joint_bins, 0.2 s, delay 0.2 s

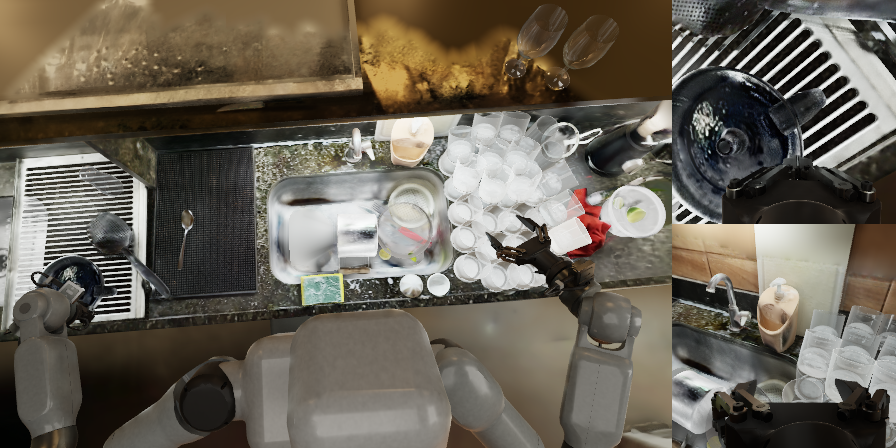R joints 42 -54 -64 124 56 -33 -52, 304 -441 420, 75 33 -57, 41 -91 1, 89. L joints 134 -30 -97 -101 11 36 70, 194 674 227, 10 21 -97, -60 -77 -22, 3. Camera 111 -14 1377, 23 -2 -97, -8 -100 0

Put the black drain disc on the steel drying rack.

128 128 128 128 128 128 128 255 128 128 128 128 128 128 128 113
